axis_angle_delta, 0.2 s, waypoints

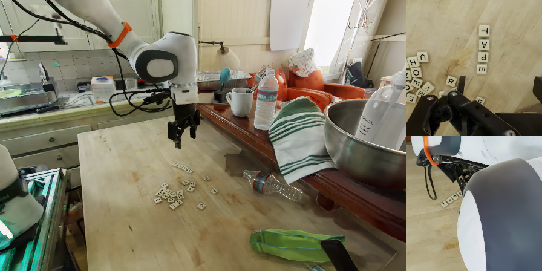R 525 9 113, 2 1 -100, 85 53 2, 82. Camera 307 -601 478, 38 80 -46, 91 -42 1

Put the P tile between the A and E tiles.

position: -0.8 -0.4 1.1; rotation: -0.32 0.75 -0.58 1.8; gripper: 8.9
